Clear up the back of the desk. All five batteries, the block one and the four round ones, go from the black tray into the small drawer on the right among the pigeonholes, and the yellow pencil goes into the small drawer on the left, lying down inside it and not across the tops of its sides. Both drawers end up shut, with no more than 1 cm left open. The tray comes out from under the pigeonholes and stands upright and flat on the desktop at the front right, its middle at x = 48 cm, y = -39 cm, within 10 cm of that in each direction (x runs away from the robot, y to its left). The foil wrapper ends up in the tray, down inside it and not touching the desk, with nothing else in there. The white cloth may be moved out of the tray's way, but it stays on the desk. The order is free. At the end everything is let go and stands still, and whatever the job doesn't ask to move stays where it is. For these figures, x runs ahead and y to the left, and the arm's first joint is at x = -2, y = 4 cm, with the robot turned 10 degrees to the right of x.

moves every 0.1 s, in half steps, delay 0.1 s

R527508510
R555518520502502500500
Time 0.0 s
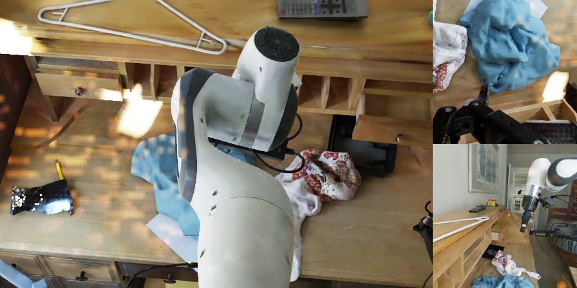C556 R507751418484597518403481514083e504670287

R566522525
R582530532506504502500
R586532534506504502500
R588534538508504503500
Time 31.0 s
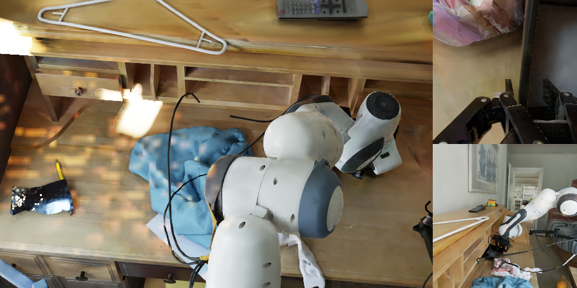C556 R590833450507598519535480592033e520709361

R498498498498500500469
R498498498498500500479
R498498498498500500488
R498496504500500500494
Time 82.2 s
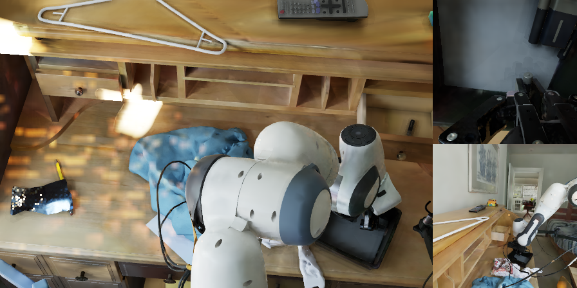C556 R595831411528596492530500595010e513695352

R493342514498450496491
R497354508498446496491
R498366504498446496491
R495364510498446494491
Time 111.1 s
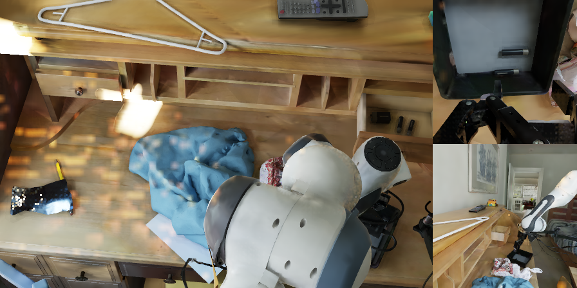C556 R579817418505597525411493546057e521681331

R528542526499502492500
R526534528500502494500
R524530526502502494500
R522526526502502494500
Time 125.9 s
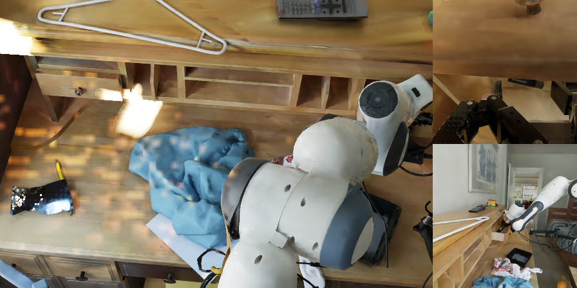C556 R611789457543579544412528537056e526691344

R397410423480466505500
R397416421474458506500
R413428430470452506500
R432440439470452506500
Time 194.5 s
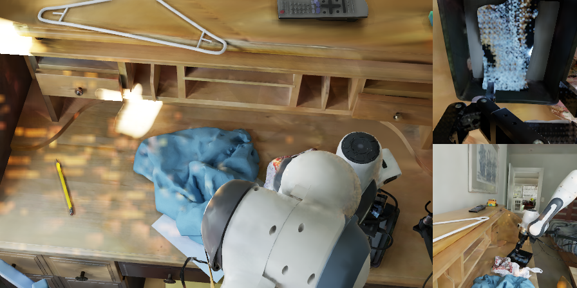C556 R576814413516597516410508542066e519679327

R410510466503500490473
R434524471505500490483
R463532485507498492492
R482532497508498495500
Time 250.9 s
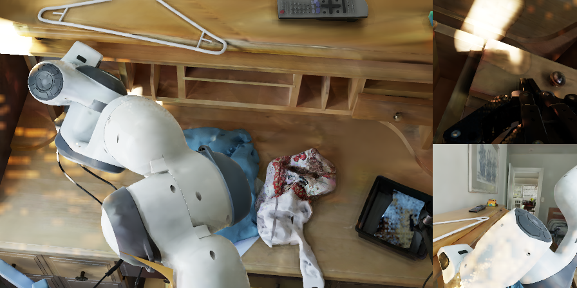C556 R426785478505579561404521481000e485694348

R500510532
R500510532
R500510532
R500510532
R500510532
R500510532
R506508506
R509504483
R513500457
R517496433
R522492413498500498540
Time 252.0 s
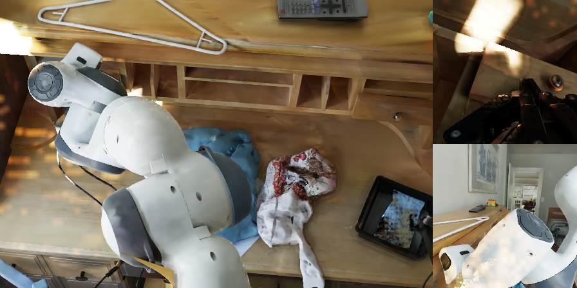C556 R426785476505580560404521480000e485693347

R526490408498500498540
R528492412498500498540
R523494433500500498540
R522496445500500498540
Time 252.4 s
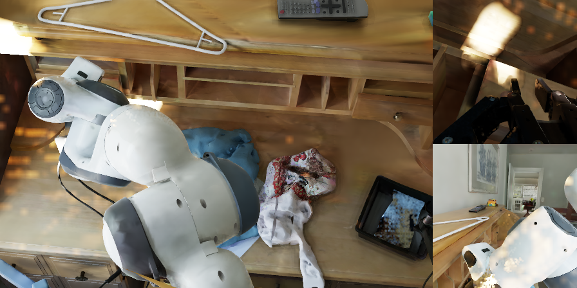C556 R428784465505580560404521480026e487687340

R517498455500500498540
R515500459500500498540
R512498465500500498535
R510498471500500498526
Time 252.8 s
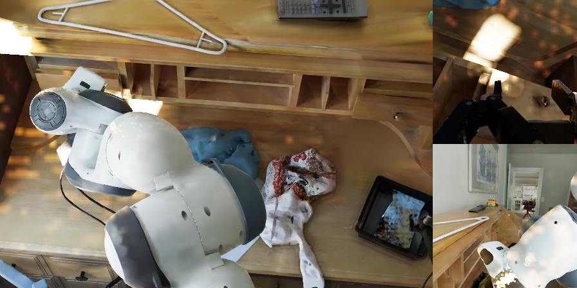C556 R430784459505580560404521480061e489683335

R510496475500500498517
R510498477500500498509
R507498478
R507498480
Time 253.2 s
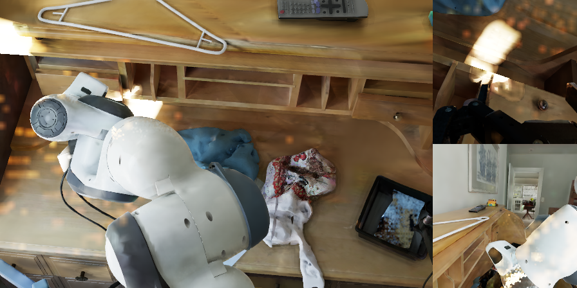C556 R431783455505580560404521480083e489681332

R505498486
R503498492
R502498496
hold
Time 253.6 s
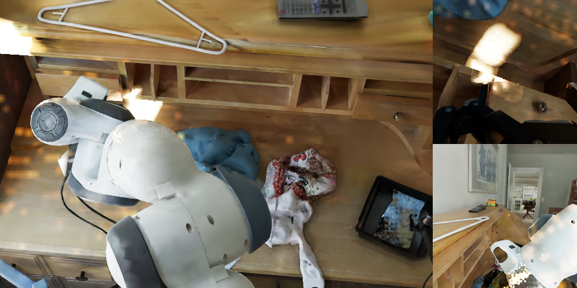C556 R432783453506580560404522480083e490680331

hold
hold
hold
hold
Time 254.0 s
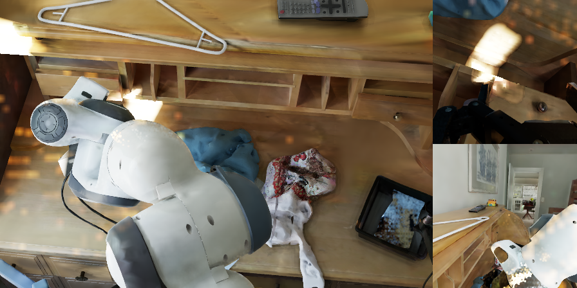C556 R432783453506580560405522480083e490680331

hold
hold
hold
hold
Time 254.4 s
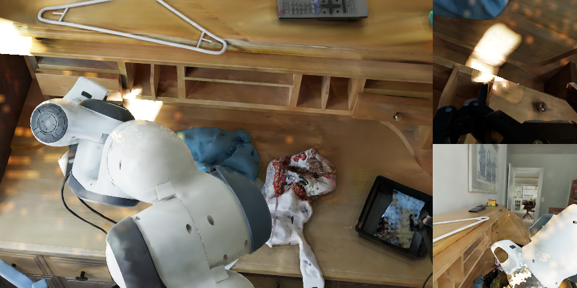C556 R432783453506580560405522480083e490680331

hold
hold
hold
hold
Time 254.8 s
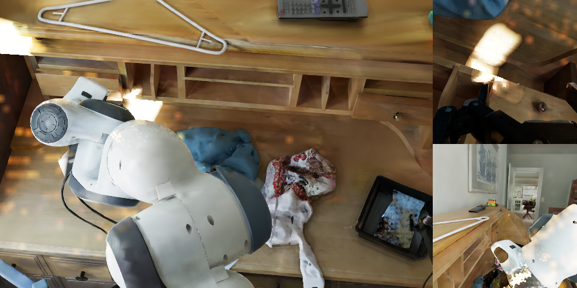C556 R432783453506580560405522480083e490680331

hold
hold
hold
hold
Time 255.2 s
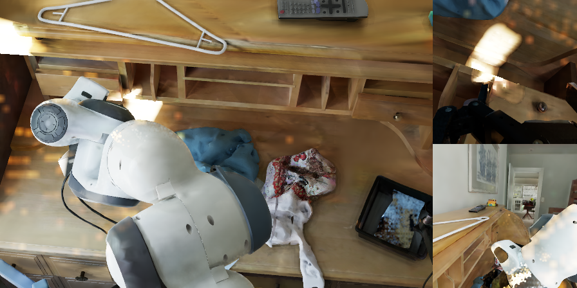C556 R432783453506580560405522480083e490680331

done
